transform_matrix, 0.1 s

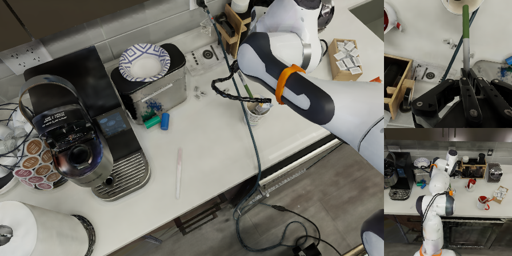R 762 -24 218, 31 12 -94, -34 94 1, 9. Camera 334 342 902, 39 -19 -90, -43 -90 0
matrix: -0.890 -0.335 0.308 0.762 -0.315 0.942 0.116 -0.024 -0.329 0.006 -0.944 0.218; gripper: 0.009

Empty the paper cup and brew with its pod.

matrix: -0.916 -0.290 0.277 0.754 -0.268 0.957 0.114 -0.014 -0.298 0.030 -0.954 0.215; gripper: 0.000
